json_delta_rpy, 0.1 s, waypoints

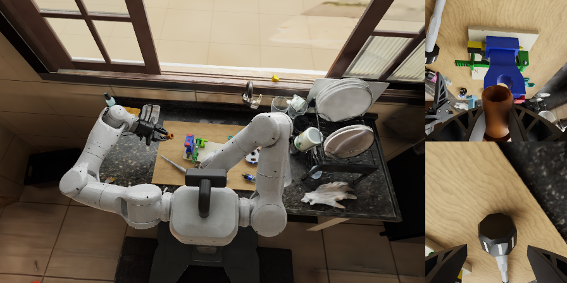R 242 83 79, 19 40 -89, -77 62 12, 54. L 384 215 176, 1 -79 -62, 100 1 1, 24. Camera -178 -25 1209, 47 2 -88, 6 -100 1

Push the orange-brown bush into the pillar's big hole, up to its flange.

{"right": {"position": {"x": 7.9, "y": 4.6, "z": 7.9}, "rotation": {"roll": 3.3, "pitch": 4.6, "yaw": -7.9}, "grip": 0.61}, "left": {"position": {"x": 0.6, "y": 0.0, "z": 0.8}, "rotation": {"roll": -0.1, "pitch": 0.2, "yaw": 0.1}, "grip": 0.00}}
